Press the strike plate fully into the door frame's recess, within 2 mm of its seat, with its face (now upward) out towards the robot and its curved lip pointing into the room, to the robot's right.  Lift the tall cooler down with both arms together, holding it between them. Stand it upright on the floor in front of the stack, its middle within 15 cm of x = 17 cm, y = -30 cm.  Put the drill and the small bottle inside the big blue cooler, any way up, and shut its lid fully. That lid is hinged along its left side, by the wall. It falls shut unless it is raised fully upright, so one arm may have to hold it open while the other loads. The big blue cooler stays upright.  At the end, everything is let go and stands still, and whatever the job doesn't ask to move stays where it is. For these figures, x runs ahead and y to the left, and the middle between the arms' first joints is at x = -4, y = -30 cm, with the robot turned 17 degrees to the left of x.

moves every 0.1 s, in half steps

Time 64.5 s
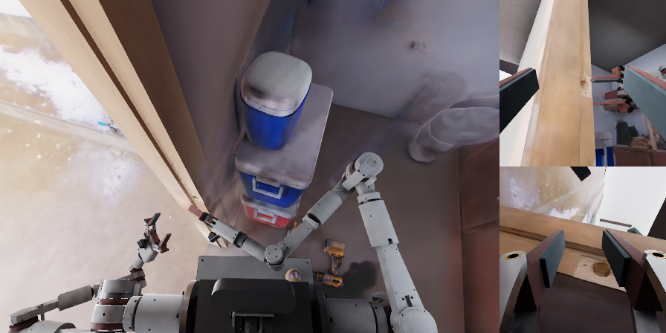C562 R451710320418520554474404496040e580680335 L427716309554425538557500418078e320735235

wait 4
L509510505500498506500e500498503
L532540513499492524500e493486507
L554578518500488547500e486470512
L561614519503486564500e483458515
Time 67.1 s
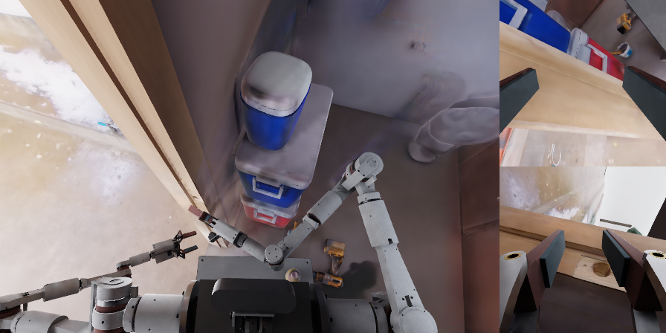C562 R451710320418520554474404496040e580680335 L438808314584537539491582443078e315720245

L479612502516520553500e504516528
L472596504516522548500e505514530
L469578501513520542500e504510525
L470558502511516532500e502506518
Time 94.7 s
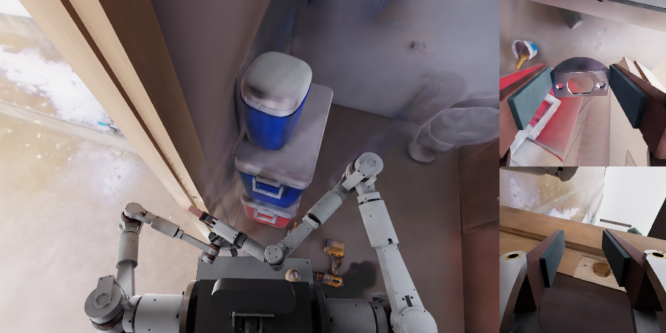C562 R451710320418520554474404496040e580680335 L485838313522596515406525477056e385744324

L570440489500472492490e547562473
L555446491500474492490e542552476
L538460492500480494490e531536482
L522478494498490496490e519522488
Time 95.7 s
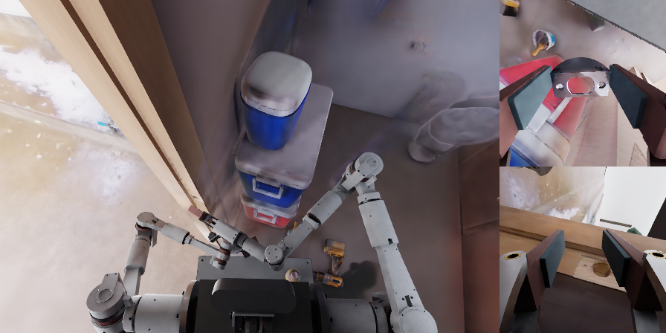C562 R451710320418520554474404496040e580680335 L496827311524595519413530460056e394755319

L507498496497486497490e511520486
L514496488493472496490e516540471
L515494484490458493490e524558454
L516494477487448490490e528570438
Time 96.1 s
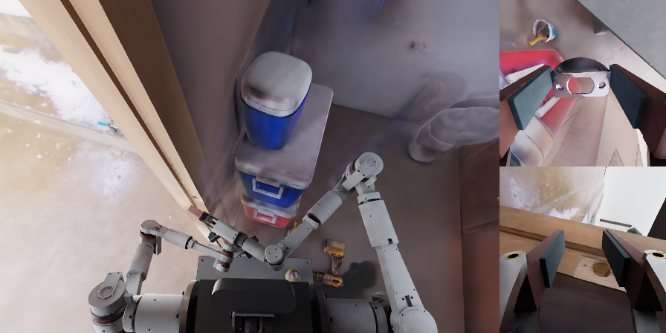C562 R451710320418520554474404496040e580680335 L498826309522595520428530438056e397764311

L508496474484438493490e533576424
L501498470480430495490e538578413
L490502464476426496490e538576401
L479508455473424499490e536570394
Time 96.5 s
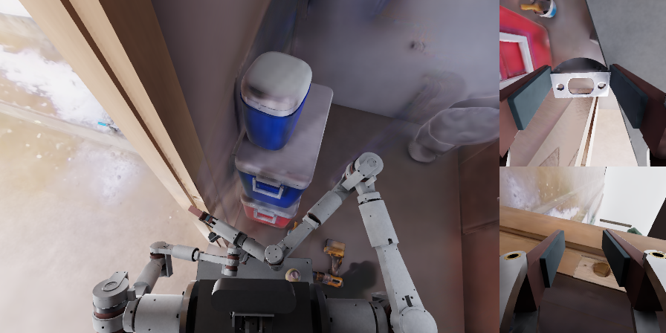C562 R451710320418520554474404496040e580680335 L496826303514598516472520406056e404779293

L466512452473424502490e534560394
L462514447475428506490e532548396
L460516446476436508490e531538403
L463514449479448511490e524528419
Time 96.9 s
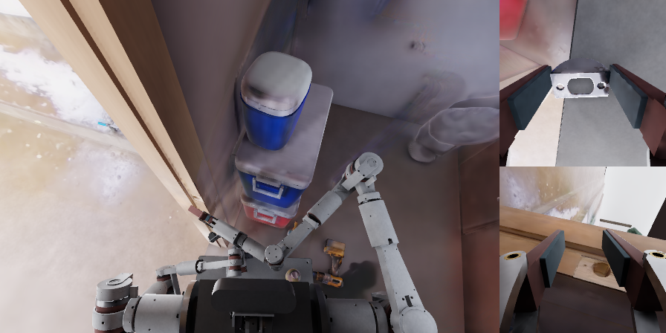C562 R451710320418520554474404496040e580680335 L488829293504600504522503403056e410789273

L469512457483462509490e519518439
L484508471490478505490e509510462
L494502489496490502490e502504486
hold
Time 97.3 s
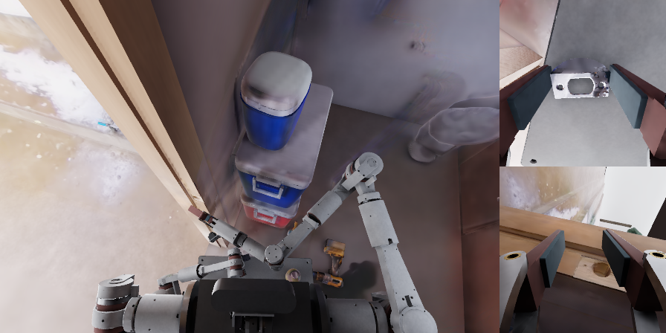C562 R451710320418520554474404496040e580680335 L485830288501600498536498407056e412791265

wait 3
L499504499
L499508499
L499508499
L499506499
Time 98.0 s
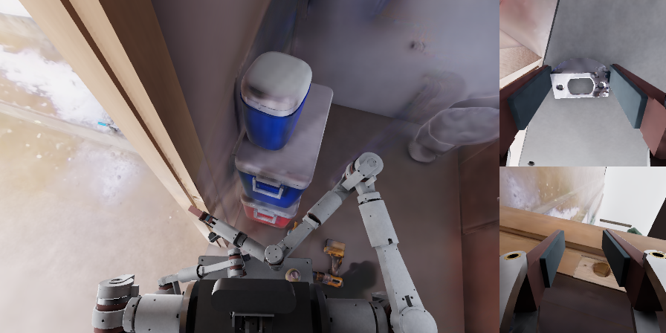C562 R451710320418520554474404496040e580680335 L485831288501600498537497407056e412791265

L499506499
L499506499
L499504499e505504486
L499504499e507504484
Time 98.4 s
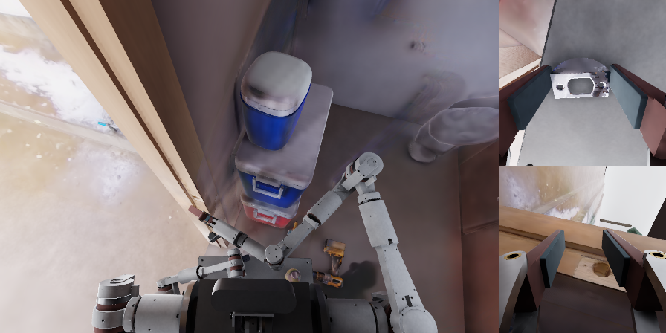C562 R451710320418520554474404496040e580680335 L485832287501600498537498407056e412792263

L500504497
L500504500
L500506500
L499506499
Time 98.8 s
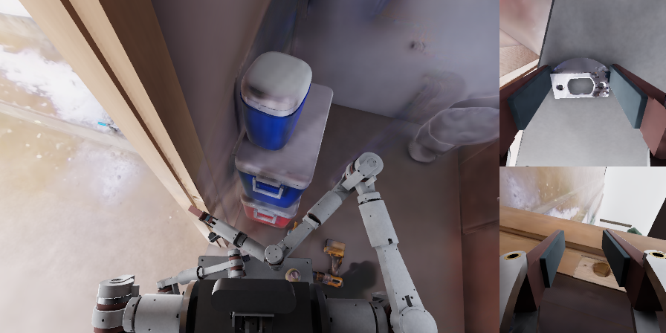C562 R451710320418520554474404496040e580680335 L485833287501600498537498407056e412792262

L499504499
L499504499
L499506499
L499504499e505502486
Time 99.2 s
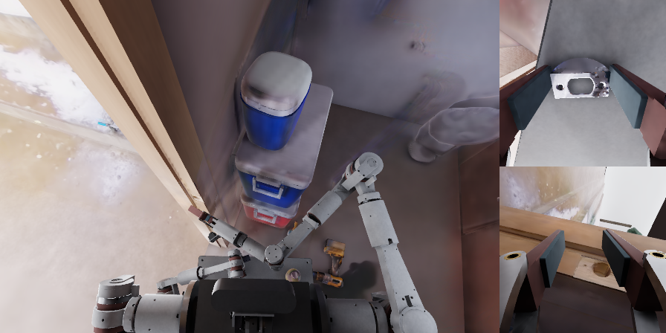C562 R451710320418520554474404496040e580680335 L485833287501600498537498407056e412792262

Le507502487
hold
L500502500500500500515
L500502500500500500515
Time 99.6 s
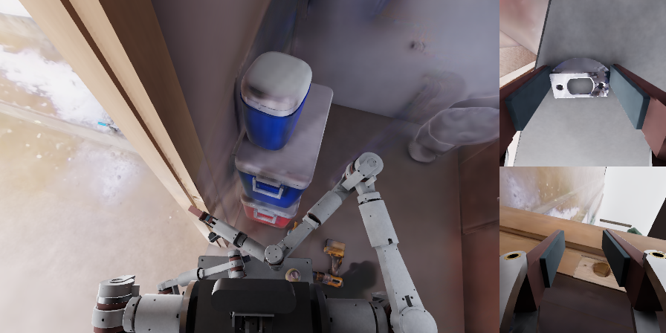C562 R451710320418520554474404496040e580680335 L485834287501600498537497407062e412792261

L499500501500500500512
hold
hold
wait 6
L504488501e511498505
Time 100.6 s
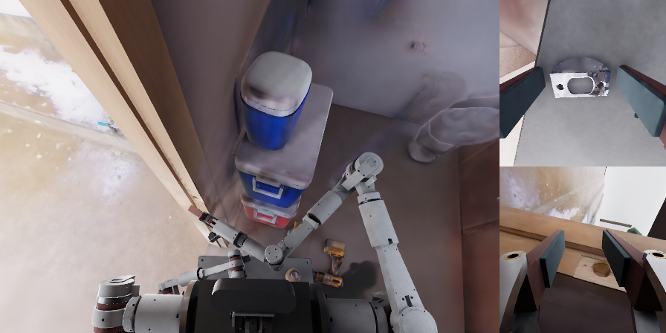C562 R451710320418520554474404496040e580680335 L485834287501600498537497407069e413792261

L511468505e527496512
L514464505e530496515
L509482503e517498508
L501496501
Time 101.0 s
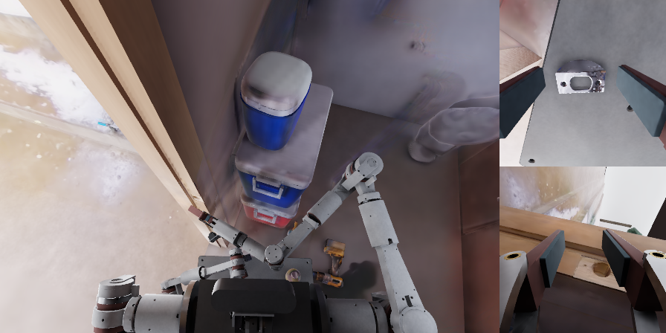C562 R451710320418520554474404496040e580680335 L486829287501600498537498407069e416792262

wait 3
L504502501e501500501
L511502505501500496500e499500499
L522504509504500490500e491502495
L530506515507498484500e486502492
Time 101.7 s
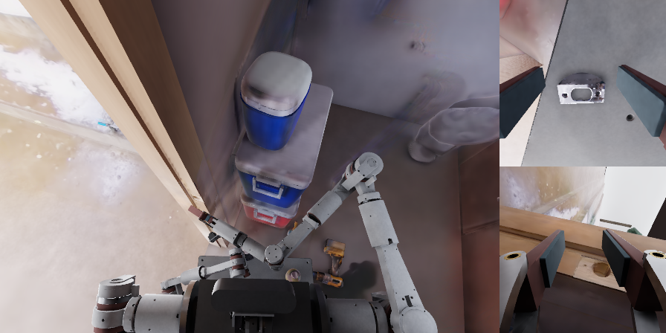C562 R451710320418520554474404496040e580680335 L490829289505600499537497407069e416792262

L540504521508498480500e481502491
L548500528511498477500e478502491
L552496532512498473500e476502488
L556490536515498470500e471502484
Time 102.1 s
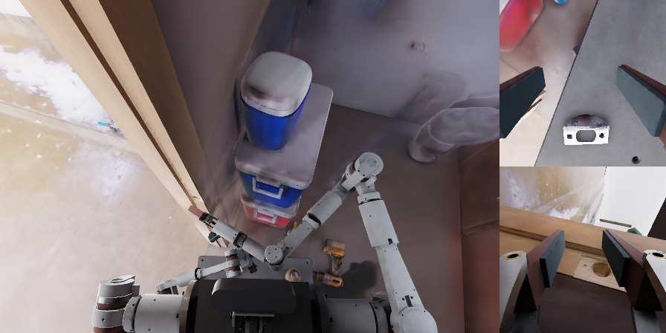C562 R451710320418520554474404496040e580680335 L502829296527596509538498408069e410792259

L558482541516498468500e468502484
L559472542519500465500e467502483
L557460545522500465500e465502481
L552452544522500465500e465500481
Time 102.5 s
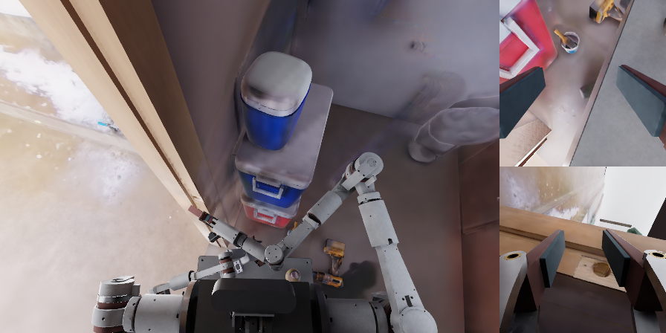C562 R451710320418520554474404496040e580680335 L516821306551583523538502408069e403793255

L549442544523502464500e464500480
L544432541526502464500e463498479
L537424537526502464500e461498480
L528418529526504467500e461496480
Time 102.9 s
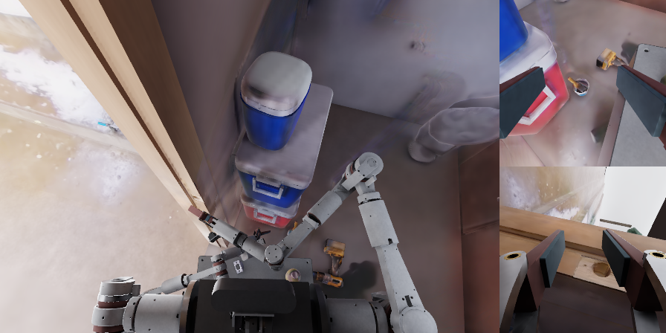C562 R451710320418520554474404496040e580680335 L526805315572559536538509408069e395792251

L522412523527504468500e464496480
L516412515527504468500e464494480
L507414507527504471500e464494480
L503416500525506474500e468494481
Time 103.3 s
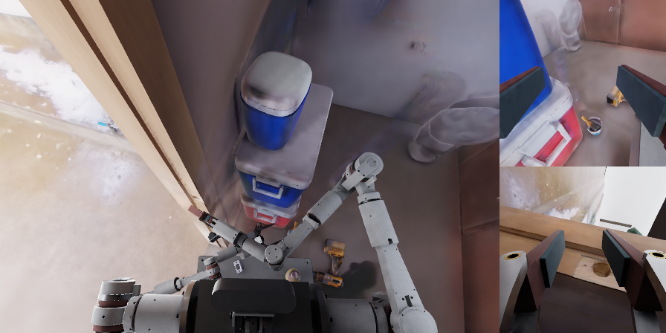C562 R451710320418520554474404496040e580680335 L530785318585531543538520410069e388791247

L500416494523506475500e474494484
L496424493521504478500e475494485
L495434487518506481500e478494488
L493446487517504485500e480494489
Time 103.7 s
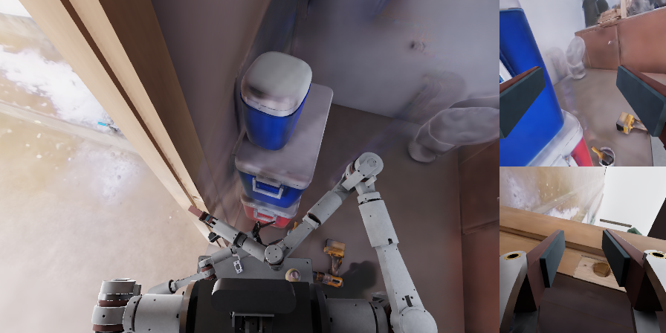C562 R451710320418520554474404496040e580680335 L529768316590510542538528412069e383790244

L491456489512502487500e484496491
L494470489508502491500e487496493
L497484494504502496500e494498497
L499494499e499500499
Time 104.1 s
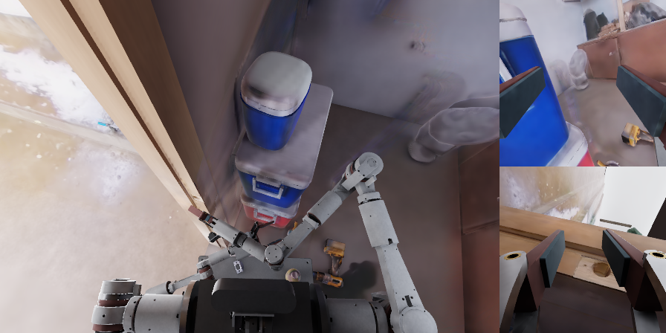C562 R451710320418520554474404496040e580680335 L528763314591502541539530413069e381789243

hold
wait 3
L499500499e499500499
L496498496503502497500e491496497
L490494490501504493500e480494498
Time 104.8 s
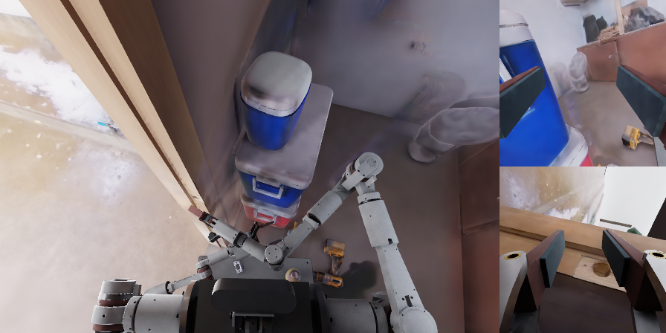C562 R451710320418520554474404496040e580680335 L527761314592499540538530413069e379789242

L483494486500506492500e470490497
L475492482501506490500e460486496
L468488481501506487500e453482494
L463486479501508484500e447478495
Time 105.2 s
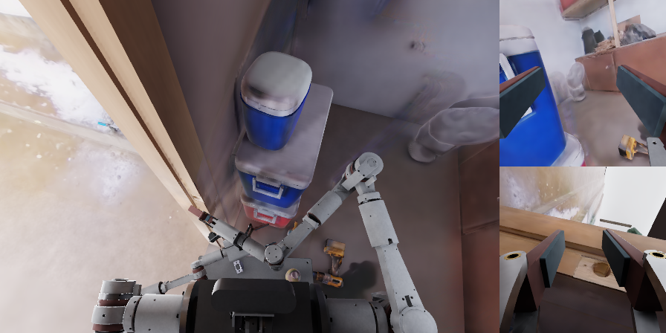C562 R451710320418520554474404496040e580680335 L522758310593490535537527411069e370785241

L453482480501508482500e443472493
L441480481501508482500e438468493
L432472482498506479500e432462496
L422468487499506477500e432456494
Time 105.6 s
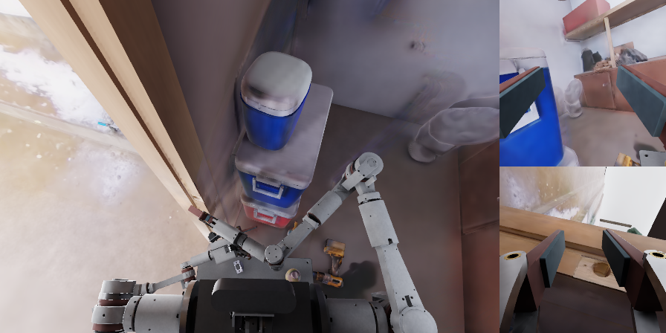C562 R451710320418520554474404496040e580680335 L508751306592474530536521409069e357778240

L415462491501504476500e433454492
L406462494501500476500e433450492
L398456497501500473500e435446491
L391456502499498475500e436442492
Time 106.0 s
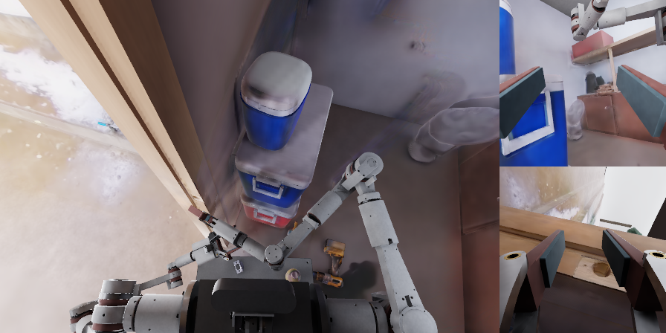C562 R451710320418520554474404496040e580680335 L487741305585455529539514409069e343767238

L387456506501496476500e439438492
L383452508501494476500e445438492
L384454509502492477500e447436492
L386456511504490479500e453438494
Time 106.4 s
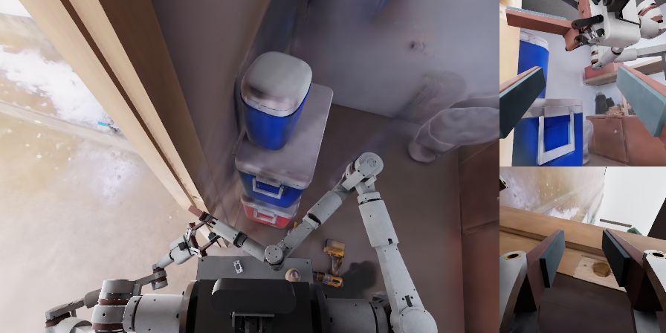C562 R451710320418520554474404496040e580680335 L462730307572439533545506411069e331754237

L388456508502490480500e459440494
L395458506504490481500e463442493
L404462506505490483500e470448497
L415466505502492486500e473452497
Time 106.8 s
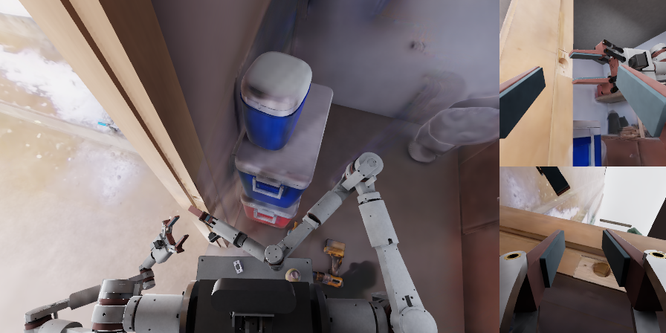C562 R451710320418520554474404496040e580680335 L439720308560428536553501415069e324743236

L426470502502492489500e477456495
L441478502503494491500e484466496
L458484501503496494500e490476499
L477490501e494488500
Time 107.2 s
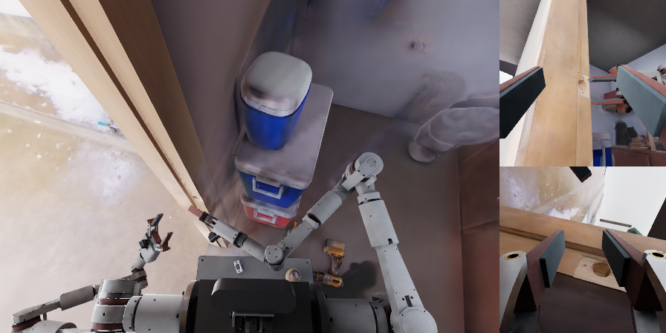C562 R451710320418520554474404496040e580680335 L428716309554424537556500417069e321736235

L493498499e497496500
hold
hold
hold
hold
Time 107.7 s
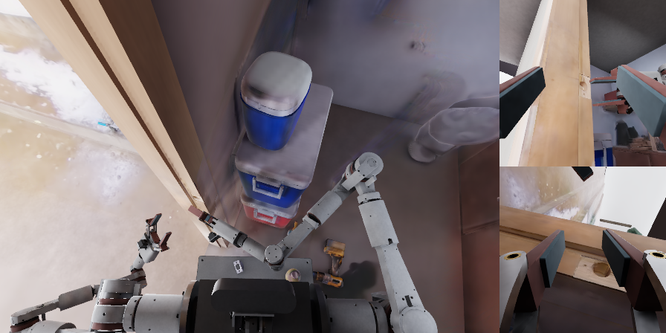C562 R451710320418520554474404496040e580680335 L427716309554424537557500417069e320736235

R500500500500500500530
R500500500500500500530
R500502500500500500521
R500500500500500500505
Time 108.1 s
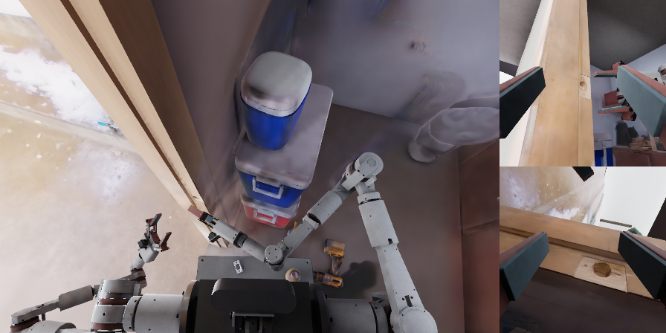C562 R451710320418520554474404496069e580680335 L427716309554424537557500417069e320736235

hold
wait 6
R500506500e501502501
R494518500496498499500e503506503
R490536499490496496500e506510503
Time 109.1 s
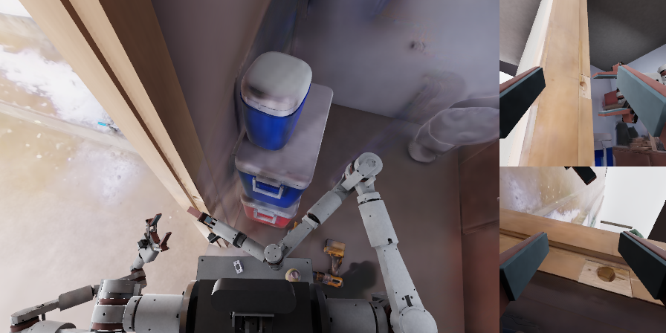C562 R450713319417522552473404497069e580681335 L427716309554424537557500418069e320736235

R489552500486494495500e509514503
R486568500483494495500e510520504
R486584500481494493500e510524504
R487598496477490492500e514528505
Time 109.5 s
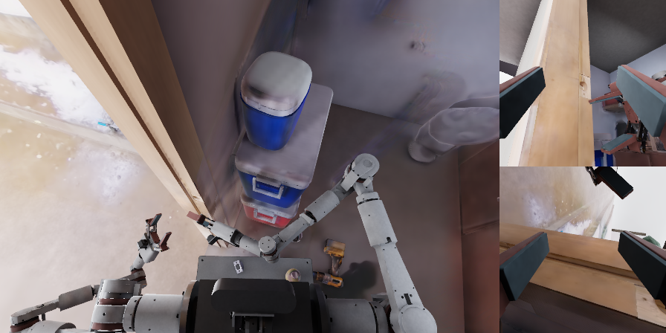C562 R446729318415532543469405509069e582685336 L427716309554424537557500418069e320736235

R489608495471490492500e519530507
R494616495467492491500e517534505
R500622486464490491500e517538505
R505628483462492494500e519540504
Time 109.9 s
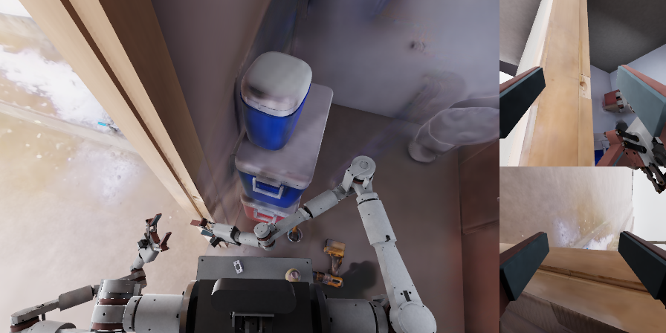C562 R445755315415546526462412530069e586692337 L427716309554424537557500418069e320736235

R512630481459494494500e519542504
R520630475459494494500e520542502
R529626475457494496500e521544501
R535620472455496496500e523544499
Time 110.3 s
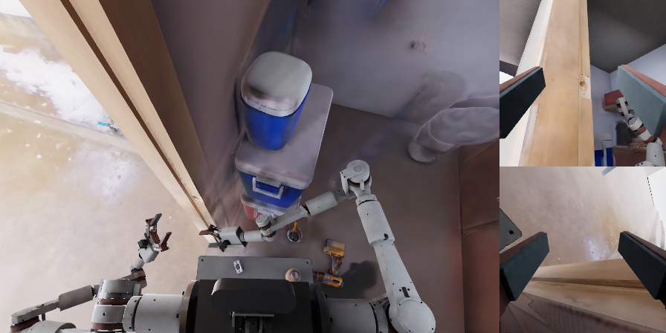C562 R449782308415553504457428555069e591702338 L427716309554424537557500418069e320736235

R540612469456498497500e521544498
R544606470458498498500e520544497
R550598470456500500500e521544495
R553588470456500500500e521544495
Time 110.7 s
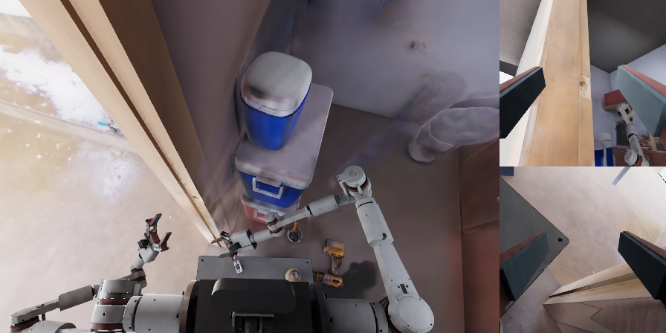C562 R458804301415551484456451575069e595711337 L427716309554424537557500418069e320736235

R557580471459500500500e520540494
R557566474462502503500e520540494
R560558477465502502500e518538492
R559554481466502501500e517534491
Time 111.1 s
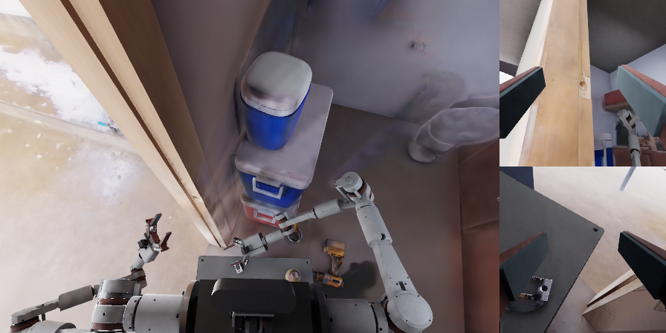C562 R471818295414543471458474587069e599719335 L427716309554424537557500418069e320736235

R556544484469502504500e515534492
R552534486472504504500e514530491
R551530487476504502500e513526493
R545524490480502503500e511522494
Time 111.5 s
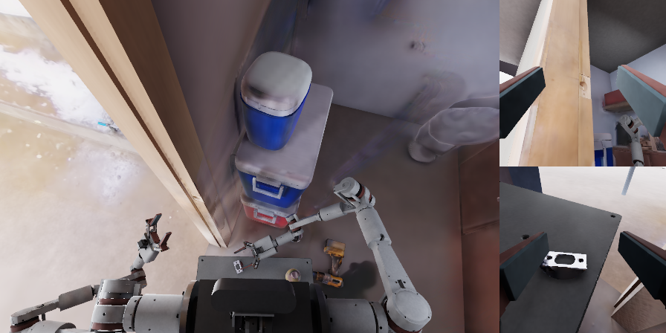C562 R482824292412533465460491591069e602725334 L427716309554424537557500418069e320736235

R539518493483502503500e508518494
R532514495486502500500e508514494
R523510496492500500500e507510496
R511506500e503506497
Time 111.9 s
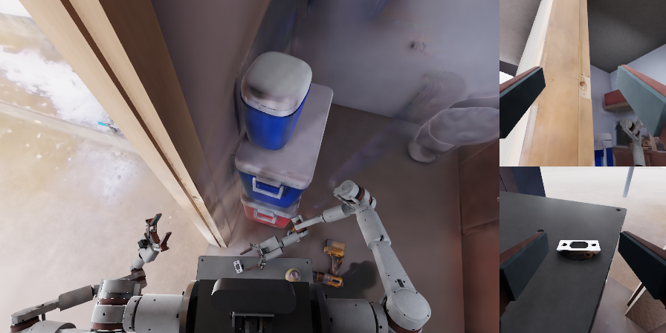C562 R487827291412529463461499592069e603728333 L427716309554424537557500418069e320736235

R504504498e500504500
hold
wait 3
R487510493e490514496
R463530479e474538487
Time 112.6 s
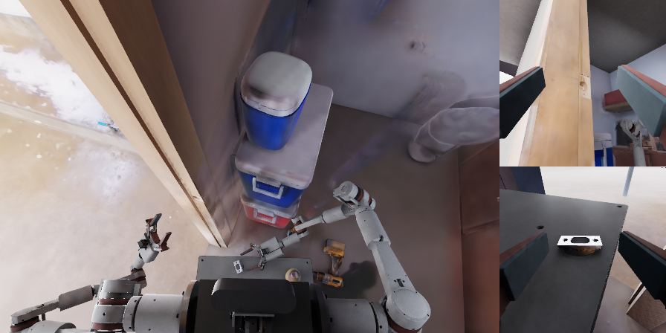C562 R486829290412529463461499592069e603730332 L427716309554424537557500418069e320736235

R460532473497502500500e470544485
R480514484e486522492
R497504494
hold
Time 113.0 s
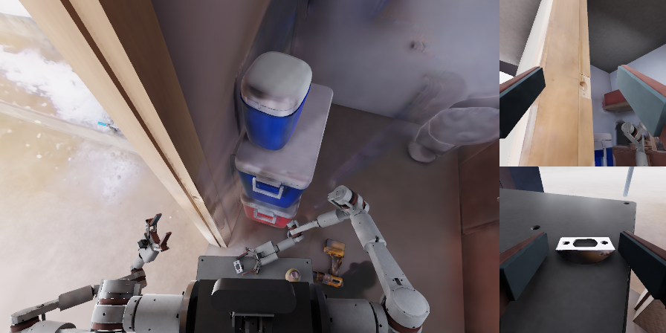C562 R482832286411528463462500592069e599735330 L427716309554424537557500418069e320736235

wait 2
R497500500500500500495
R496502502500500500495
R496502502
hold
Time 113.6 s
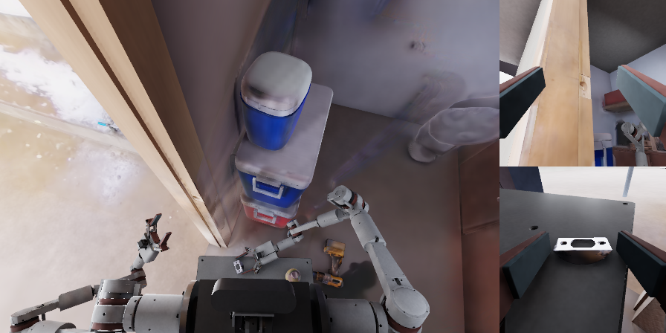C562 R482832287411528463462500592066e599735330 L427716309554424537557500418069e320736235

R499502499500500500474
R500502500500500500474
R500500500500500500482
R500500500501500499485
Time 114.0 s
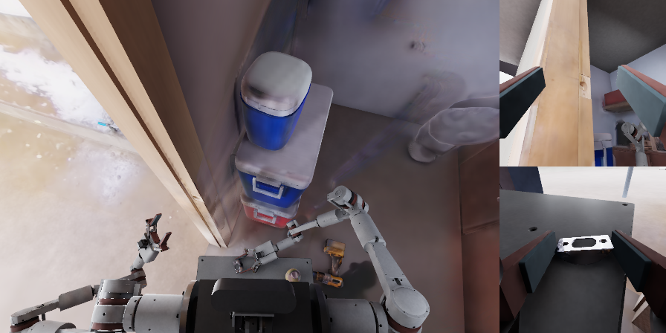C562 R481832287411528464462500593056e599735330 L427716309554424537557500418069e320736235

R500500500500500500485
R499500499500500500485
hold
hold
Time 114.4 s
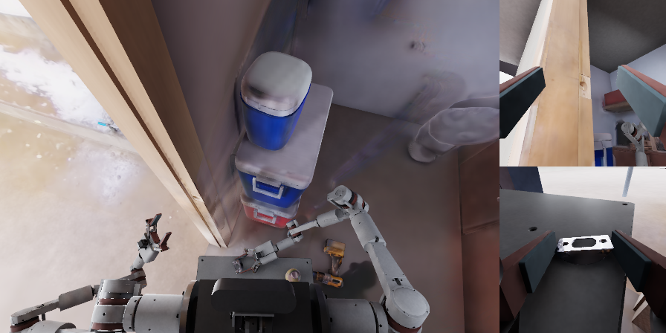C562 R481832287411528464462500593056e599735331 L427716309554424537557500418069e320736235

hold
hold
R500500500500500500514
R500500500500500500510
R500502500500500500508
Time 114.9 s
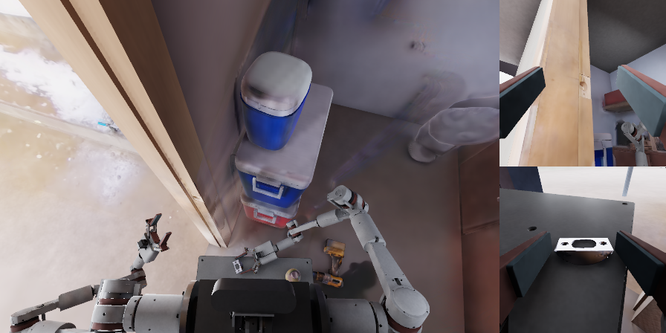C562 R481832287411528464462500593064e599735330 L427716309554424537557500418069e320736235

hold
hold
hold
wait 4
R500500500500500500511
